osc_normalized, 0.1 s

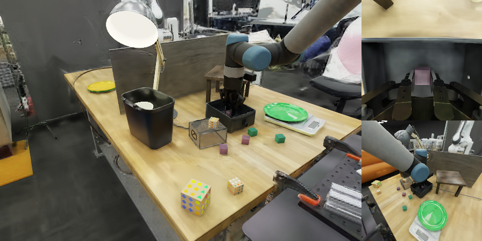R 671 -116 47, 1 0 -100, -99 13 -1, 24. Camera 136 555 466, 69 -53 -48, -62 -79 -2

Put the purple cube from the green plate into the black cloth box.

[0.000, 0.000, 0.000, -0.002, 0.005, 0.001, -0.15]
